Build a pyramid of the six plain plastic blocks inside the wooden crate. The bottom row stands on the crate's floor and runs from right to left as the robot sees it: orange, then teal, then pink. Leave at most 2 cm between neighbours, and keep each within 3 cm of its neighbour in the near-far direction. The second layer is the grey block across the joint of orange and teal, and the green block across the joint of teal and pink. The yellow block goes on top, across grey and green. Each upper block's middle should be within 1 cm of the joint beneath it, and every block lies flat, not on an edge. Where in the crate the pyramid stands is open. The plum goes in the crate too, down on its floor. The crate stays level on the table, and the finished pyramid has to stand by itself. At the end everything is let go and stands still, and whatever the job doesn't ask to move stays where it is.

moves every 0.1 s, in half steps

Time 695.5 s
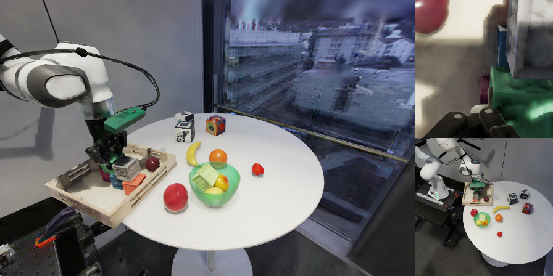C529 R425588367500600501472501404045e386442293

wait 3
R497498499
R497498499
R497498497
R497498497
R497498497
R499498496
R499498496
R497500497
R497504497
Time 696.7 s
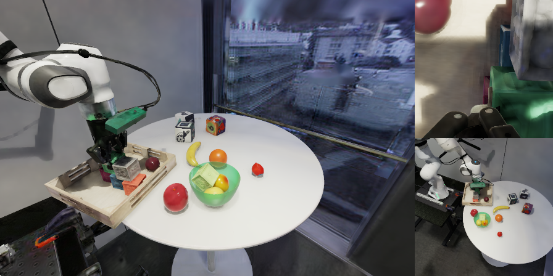C529 R426589368500600500472500404045e387442294

R499504498500500500540
R499504498500500500540
R499504498500500500540
R499504496500500500536
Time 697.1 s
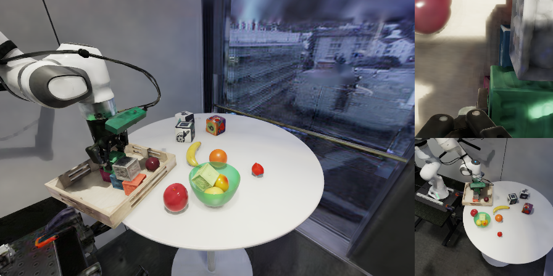C529 R426589368500600500472500404065e387442293

R499484496500500500527
R499466496500500500518
R509424495501500502500
R519386493501500502493
